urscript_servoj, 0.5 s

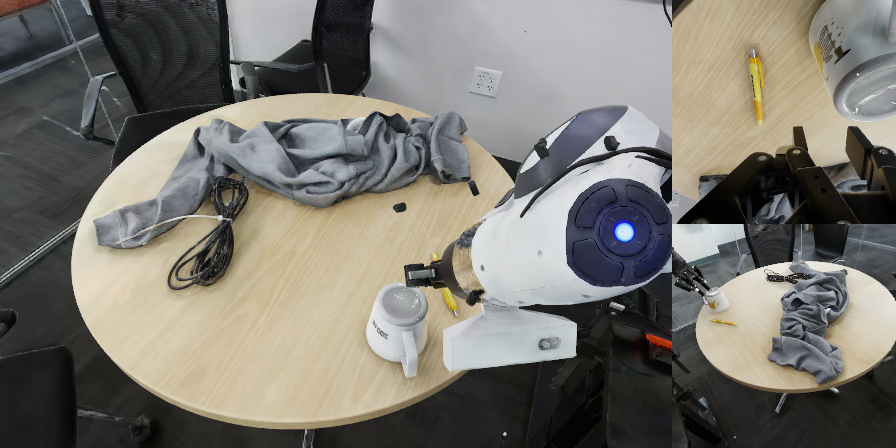R joints 74 24 -40 -139 -43 151 132, 449 191 125, 34 -44 -83, 83 56 4, 36. Camera 410 588 604, 31 -63 -71, -90 -44 0
servoj([1.2955, 0.4239, -0.6986, -2.4212, -0.7562, 2.6435, 2.3090])
rq_move(151)

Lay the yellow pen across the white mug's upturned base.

servoj([0.6976, 0.3296, -0.3774, -2.5406, -0.2186, 2.8975, 1.5619])
